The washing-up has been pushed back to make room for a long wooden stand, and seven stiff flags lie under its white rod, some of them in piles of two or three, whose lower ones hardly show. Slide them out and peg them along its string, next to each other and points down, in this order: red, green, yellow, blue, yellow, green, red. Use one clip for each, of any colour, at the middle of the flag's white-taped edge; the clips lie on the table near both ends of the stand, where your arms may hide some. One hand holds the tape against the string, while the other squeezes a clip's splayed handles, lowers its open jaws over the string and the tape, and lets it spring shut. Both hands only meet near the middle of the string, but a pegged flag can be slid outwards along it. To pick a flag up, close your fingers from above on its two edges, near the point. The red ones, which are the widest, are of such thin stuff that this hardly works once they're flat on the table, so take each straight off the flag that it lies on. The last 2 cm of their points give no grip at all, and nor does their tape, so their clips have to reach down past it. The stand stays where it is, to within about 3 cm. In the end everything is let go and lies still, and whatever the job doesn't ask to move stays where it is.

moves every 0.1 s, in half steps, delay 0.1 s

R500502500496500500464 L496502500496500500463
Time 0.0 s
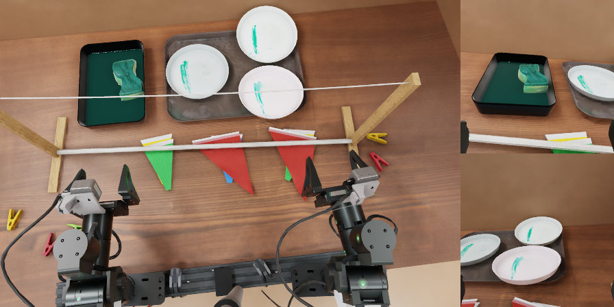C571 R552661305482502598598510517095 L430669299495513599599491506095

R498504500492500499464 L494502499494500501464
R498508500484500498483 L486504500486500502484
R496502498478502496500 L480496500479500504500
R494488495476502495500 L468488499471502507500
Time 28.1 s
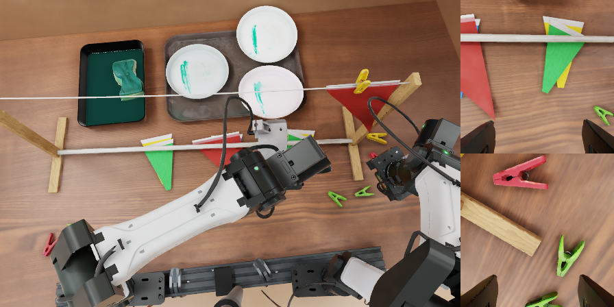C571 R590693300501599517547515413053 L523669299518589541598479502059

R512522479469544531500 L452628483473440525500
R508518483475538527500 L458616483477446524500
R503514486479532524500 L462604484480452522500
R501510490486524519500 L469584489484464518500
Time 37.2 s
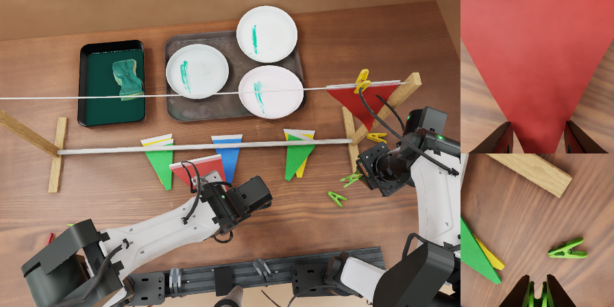C571 R573686300484598514552521417012 L494701278503599516589490545035

R358440495533454514490 L410468514536508506490
R362440491531456513490 L411468521535508508490
R368442490529456513490 L411468527535506510490
R372438496531456513490 L412470529535506510490
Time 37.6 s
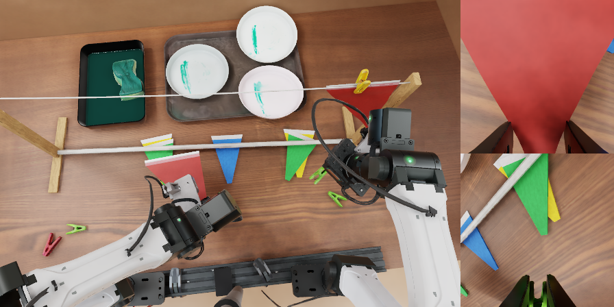C571 R550672300474592530573539443012 L481695278506594533590480540035

R377428505535456514490 L414470529535506510490
R376418513537456514490 L414472529535506512490
R376414513537456512490 L417472527533506514490
R374414515537456512490 L419474527533506516490
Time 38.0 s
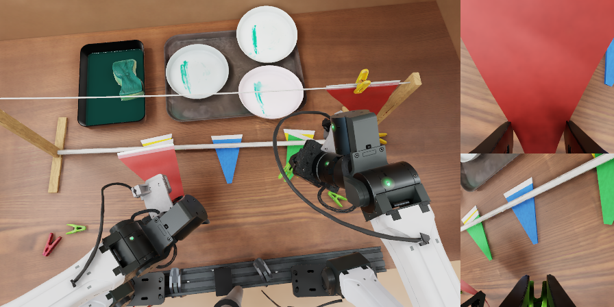C571 R529660301459583539582552476012 L468689281508586550589471535035

R373418517537456510490 L419476527530504517490
R371424520537458508490 L419478525532504520490
R371432522538458504490 L421478526532504522490
R368434526538458502490 L423480526530502523490
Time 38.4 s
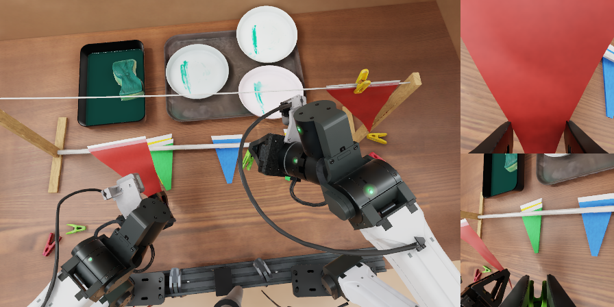C571 R507644303441568543579560512012 L456684286507574567589465530035

R366436528540458502490 L427482526527502525490
R362440529542460503490 L435486527525504527490
R360446527542460503490 L445488526523508525490
R358450527544460501490 L455490529520510524490
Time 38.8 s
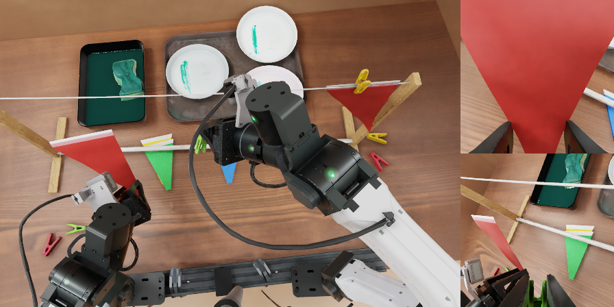C571 R484630307427555542569558544012 L442678291498557582589463528035

R354454529544458501490 L461490530518512524490
R350460528546456501490 L466492533516514524490
R348464528548454503490 L468492535514514522490
R349474524548454503490 L474496535512516519490
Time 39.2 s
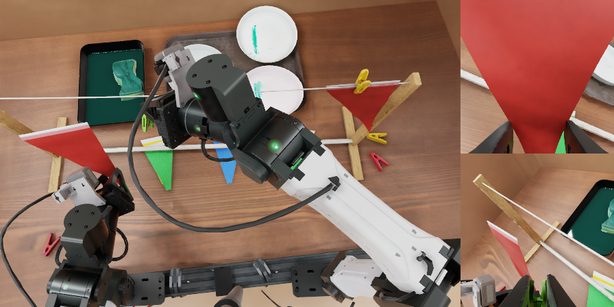C571 R460620313417542538555546570012 L432673298490542590591467526035

R351480522548452505490 L476504536508516517490
R361490521546454505490 L480512532504518515490
R369500518544456507490 L481512530503518512490
R384510514540460506490 L483512528503518512490
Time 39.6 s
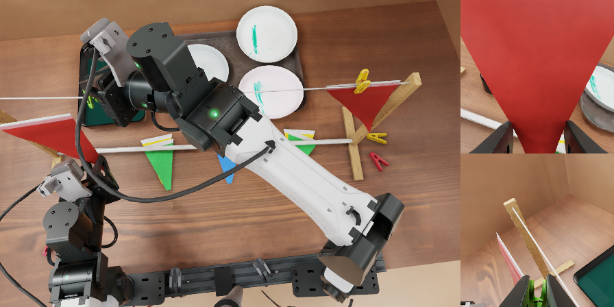C571 R438613319409530528537528589012 L424669304487529595593471522035

R394518509538462506490 L485512529503518510490
R415524505530468505490 L489516523501518508490
R430528500524474505490 L492518519499516506490
R446528496516480502490 L498518514498514504490
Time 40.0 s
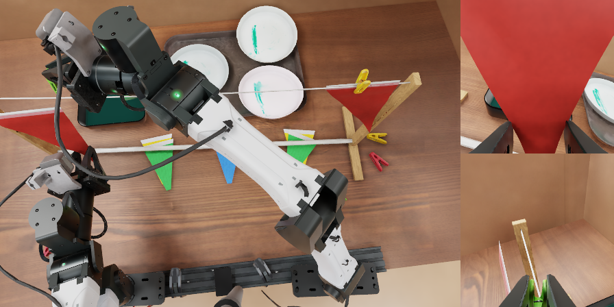C571 R424612323404522519521511597012 L419667308488522597595474517035

R456526495512484501490 L501518510496512504490
R469528493506488501490 L504516504496510502490
R475532493502490498490 L506516503496508502490
R477534493498492498490 L506516503494506501490
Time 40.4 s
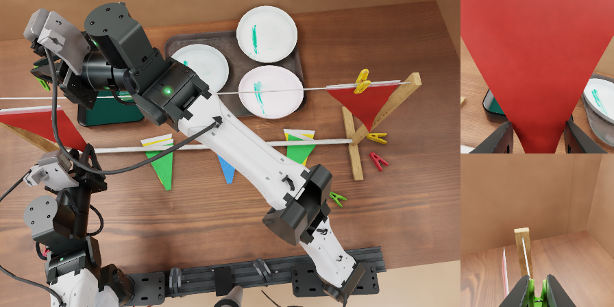C571 R420611323403518515516504599012 L418667310491520597596475514035

R476536495496494498490 L504516502494506501490
R476536495496494498490 L504516502494506501490
R478536498496494498490 L502512502496504502490
R480534498496496496490 L502506500
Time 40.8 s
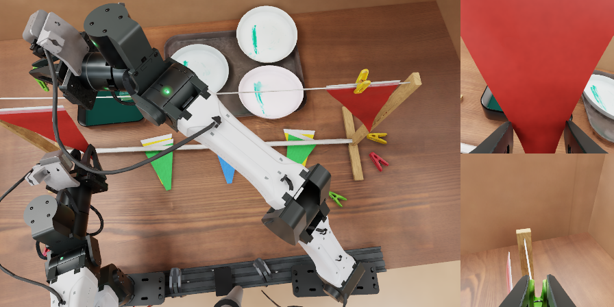C571 R419612323403518513514504599012 L419669310493522597596476512035

R488520497
R496502498
R502490498
R502492498
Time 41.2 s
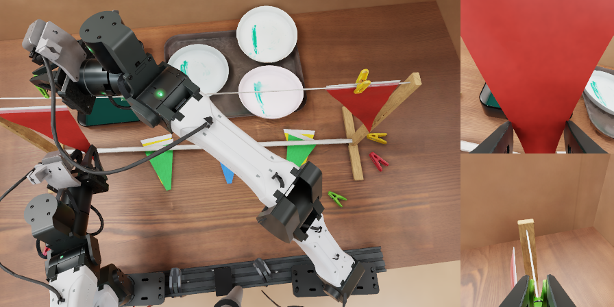C571 R417617322403520512513505599012 L419669310494524597596476512035

R502496500
hold
hold
hold
hold
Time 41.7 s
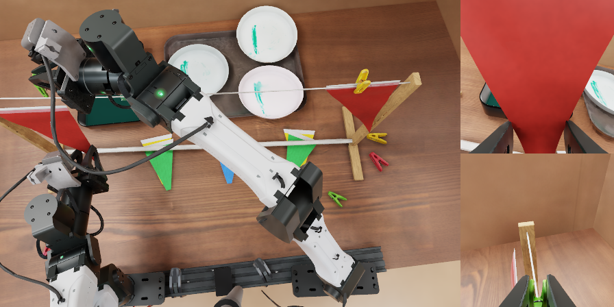C571 R417616322403520512513505599012 L419670310494524597596476512035

hold
R496500500 L499496506
R488504501 L499496512500500502490
R482510500 L498498518500500504490
R476522501 L498496520
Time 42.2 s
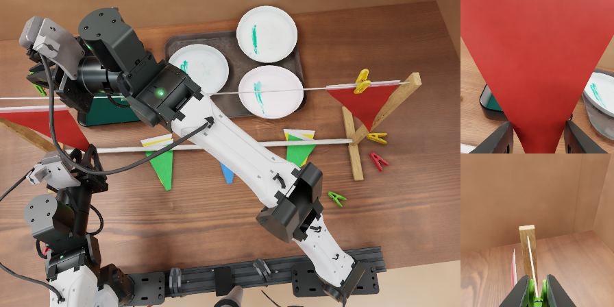C571 R417614322402518512512504599012 L419669311494522597597477511035

R475530503 L498494522499500506490
R479530508 L498488520501500506490
R481524508 L496482522503500508490
R481520508 L495478524503498508490
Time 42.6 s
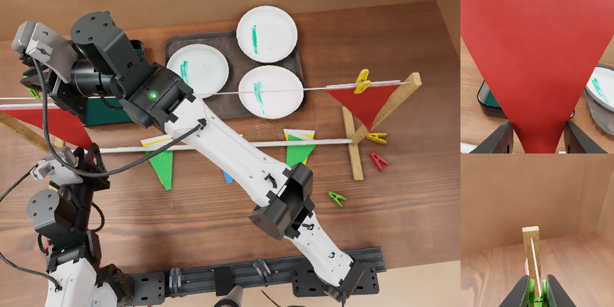C571 R414616321402519510511504599012 L419672312495525597597477511035

R483518506 L495476524503498506490
R487520507 L494472521505498507490
R491518509 L492470519505498507490
R493516509 L494472515506498505490
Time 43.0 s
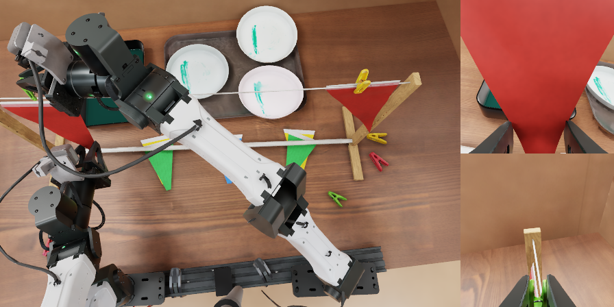C571 R412616321402518509510504599012 L419672314495525597597479510035

R495518510 L494470515506498505490
R495518510 L494472515506498505490
R495518508 L494472515506498505490
R495518506 L495480512
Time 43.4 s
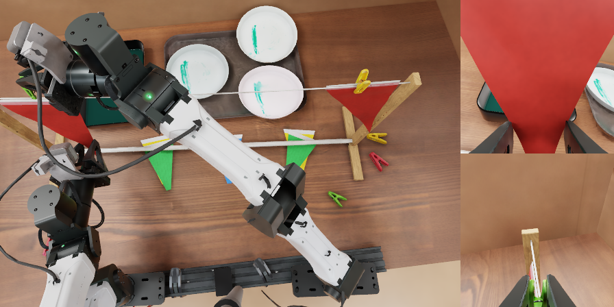C571 R412616322402518511512504599012 L419671315495524597597480510035

R496516504 L497488506
R498512502 L498494502
R498510502
R498508502
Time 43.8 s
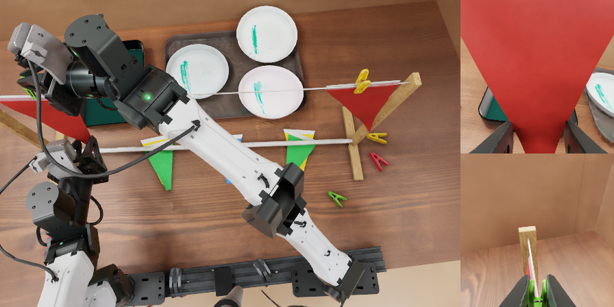C571 R412618322403519512513504599012 L418669316494523597598481511035

R500504500
hold
hold
R502496498
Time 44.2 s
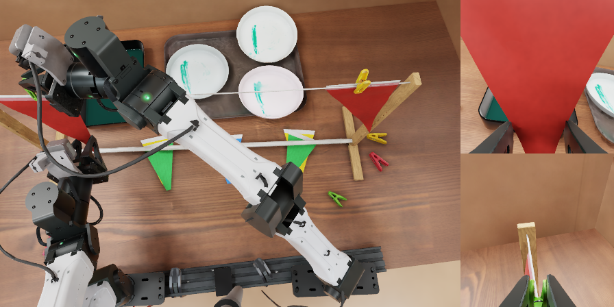C571 R411619322403520512513505599012 L418669316494523597598481511035

R502496498
R502496498
R502494498
R502492498
R502490498
R502490498
R500494498
R500498498
R500502498
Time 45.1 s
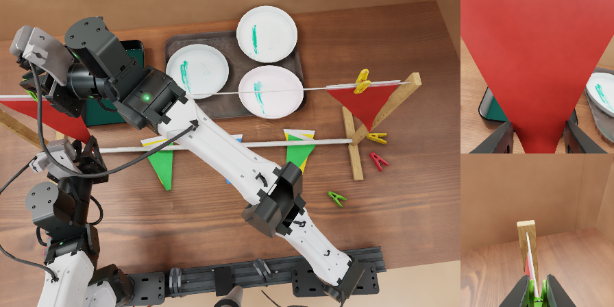C571 R411620323403520511513505599012 L418669316494523597598481511035

R500506496
R503492494
R505482492
R507476491503500506490
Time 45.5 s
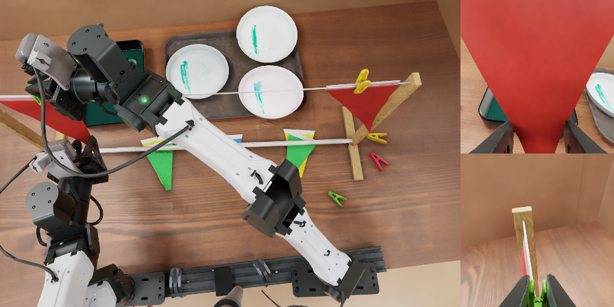C571 R410626323403522511513506599012 L418669316494523597598481511035

R507476489503500506490
R509476491504500504490
R509478491
R507484491
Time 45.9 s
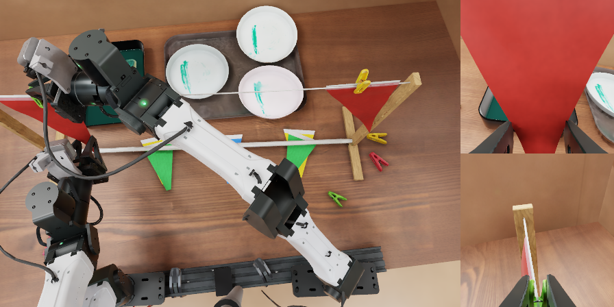C571 R409627323403521511512506599012 L418669316494523597598481511035

R505488492
R505490492
R505490492
R505490492
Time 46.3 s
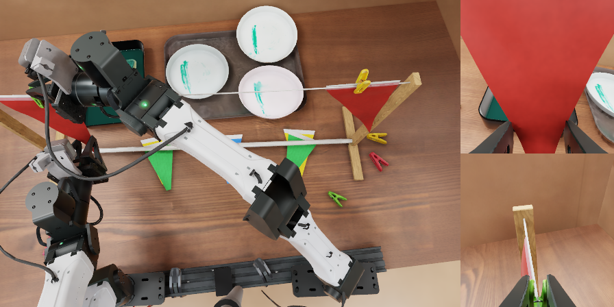C571 R409627323403520511512505599012 L418669316494523597598481511035

R505488492
R505490492
R505488492
R505488492
R505490494
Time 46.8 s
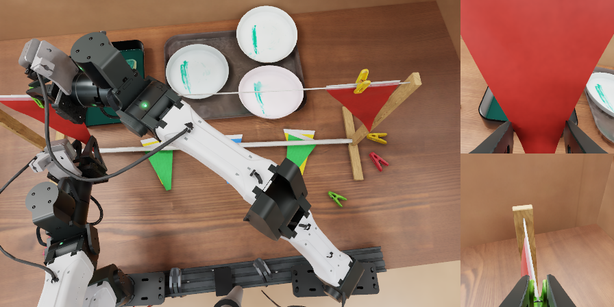C571 R409627323403520512513505599012 L418669316494523597598481511035

R503488494
R503490494
R502488496
R502490496
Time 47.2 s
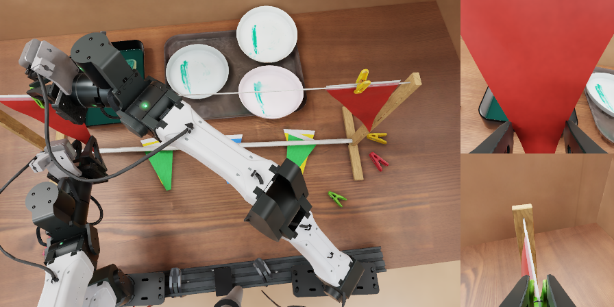C571 R410627323403520512513505599012 L418669316494523597598481511035

R500490496
R500490496
R500490498
R500490498
R500490498
R500490498
R500490498
R500492498
R500492498
R500492498
R500494498
R500494500
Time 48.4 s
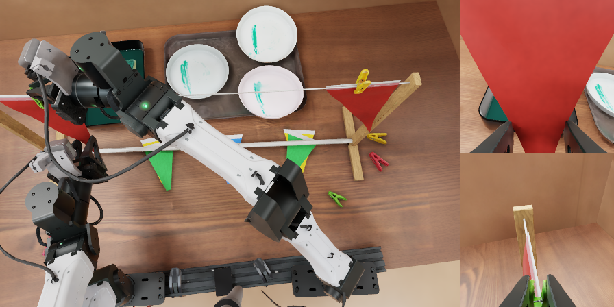C571 R410627322403520512513505599012 L418669316494523597598481511035

hold
hold
hold
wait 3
R500504502
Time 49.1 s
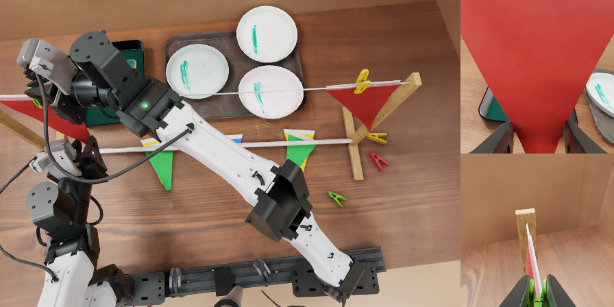C571 R410626322403520511513505599012 L418669316494523597598481511035

R500504502
R500504502
R498504504
R494504503
R491504505
R487510505
R485526506
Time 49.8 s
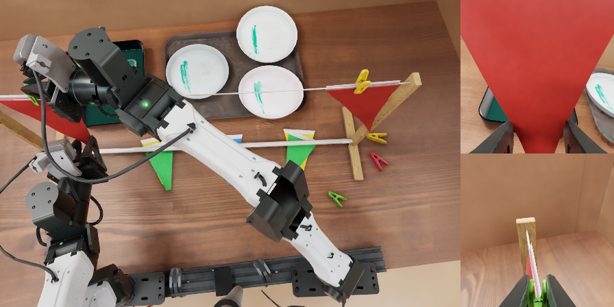C571 R410621322402517512513504599012 L418669316494523597598481511035

R485546510495500493490
R484558514493502491490
R484564514493502491490
R484562514493502491490
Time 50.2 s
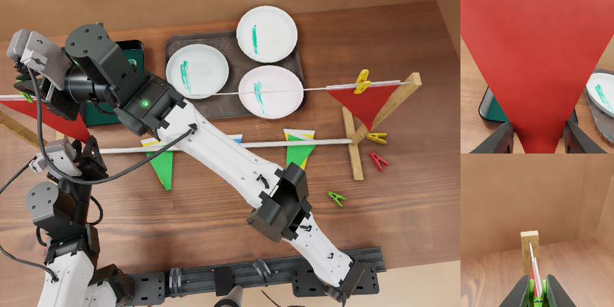C571 R410618321402515512512502599012 L418669316494523597598481511035

R484564514493502489490
R484562514493502489536 L500500500500500500517
R489552513495502491536 L500500500500500500517
R495524508498502496525 L500500500500500500512
R502498502
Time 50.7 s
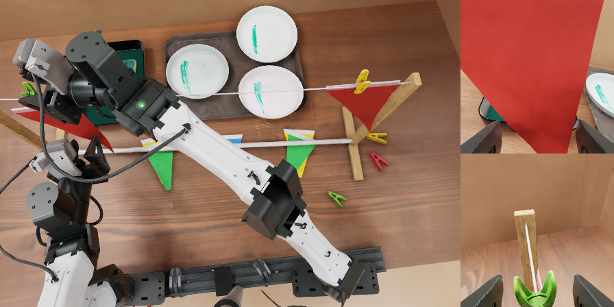C571 R408627322403520511512505599047 L418669316494523597598481511051

R504492500
R502492500
R502492500
R508482501 L501500490
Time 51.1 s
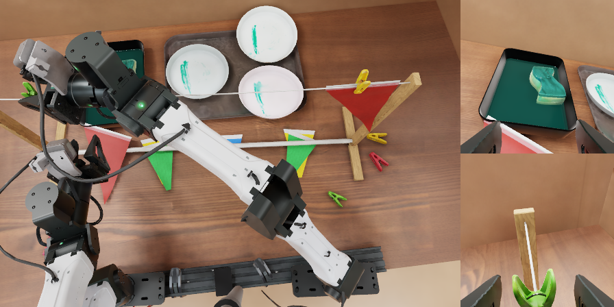C571 R408627322403520511512505599048 L418669316494523597598481511051

R510472499 L502500482
R518450500 L504502462
R522430500503500506500 L504512444
R533424493503500506500 L511522455490502497500
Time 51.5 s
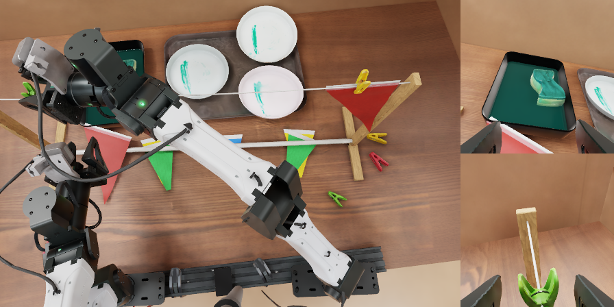C571 R409624321403522511512506599048 L418666312492521597598482512051

R542430486 L521534476482504496500
R569434491494508499511 L527542491476504495500
R599412495488516501511 L525532497476502497500
R638394511480528502505 L520518498476498499500
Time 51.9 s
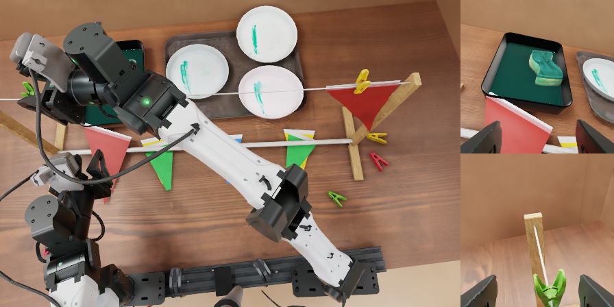C571 R414620319404524511513508599056 L422671307495531595597480512051

R662396532472540501500 L518510500478496502500
R674416545466544500500 L522514498476494501500
R672438549464546502500 L523520494472494499500
R670458549464544502500 L525524493468492499500
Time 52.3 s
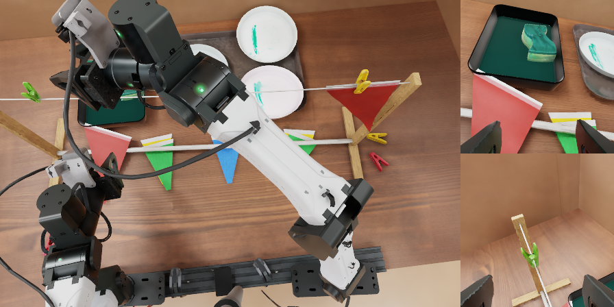C571 R438606322407528524530520593058 L428674306498545589598482511051

R668468546464542502500 L525526493466490498500
R668470542465542504500 L527528491466488498500
R669470538467542507500 L527528489466488498500
R667472534469542507500 L529528489464486500500
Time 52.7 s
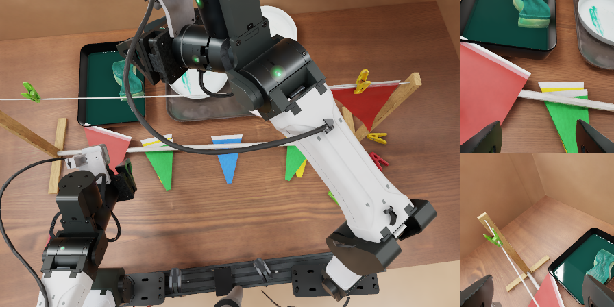C571 R465602331415536539551536578058 L435679304499563578598485513051

R666474532469542509500 L534530488464486500500
R664480530471542509500 L536528488466486500500
R662478526475540511500 L536530484464484500500
R661470519479540512500 L538526486466484500500
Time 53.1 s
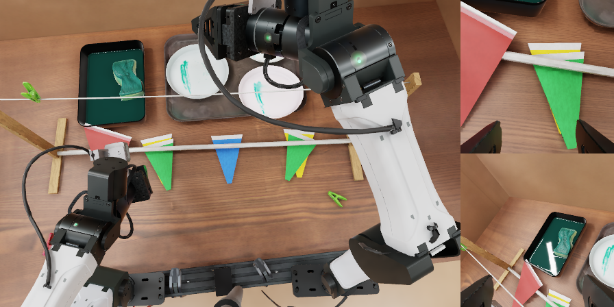C571 R493602339428545553570547554058 L443685301498579561598490516051

R661464513482540514500 L540528486466484500500
R658462507484540514500 L540528486468484501500
R656466505484542514500 L542528484468484501500
R655474503484542514500 L540526486470486501500
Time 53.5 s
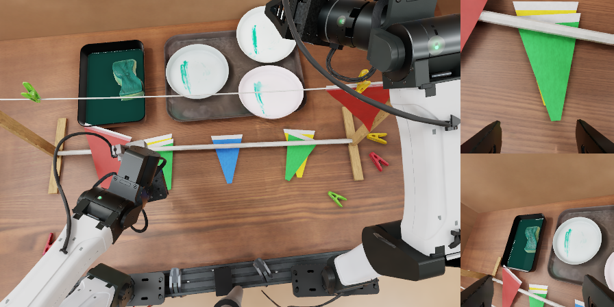C571 R522603345443553563579555526058 L451689297496590543598495520051

R652490508484542514500 L535524490472486501500
R651514514478544516500 L527518493480488500500
R651530518474544517500 L521516492484490500500
R649544514472544517500 L511512491490492499500
